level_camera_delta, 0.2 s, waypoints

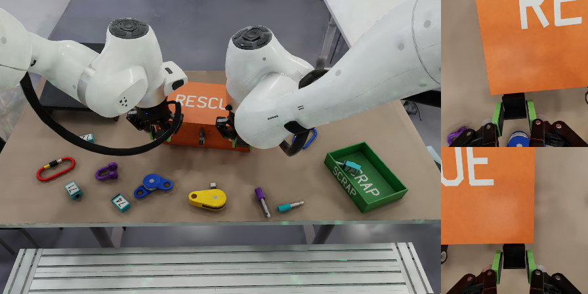R 68 640 580, 2 98 17, 99 0 -12, 31. L -147 640 604, 2 98 17, 99 0 -12, 31. Camera 713, 1 75 66, 100 -2 0

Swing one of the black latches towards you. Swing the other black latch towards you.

R500504496511500500469 L499504497512500499469
